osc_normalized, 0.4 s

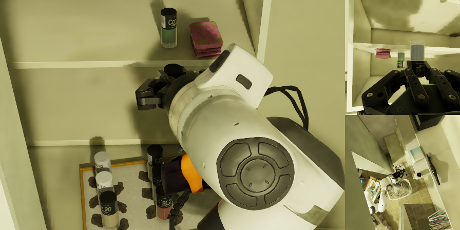R 651 -374 1045, 83 -46 -33, 48 88 -2, 26. Camera 169 65 1504, 57 -52 -63, -68 -74 -1

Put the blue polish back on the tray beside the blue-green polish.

[-0.219, -0.101, -0.156, -0.004, 0.000, -0.038, 0.99]
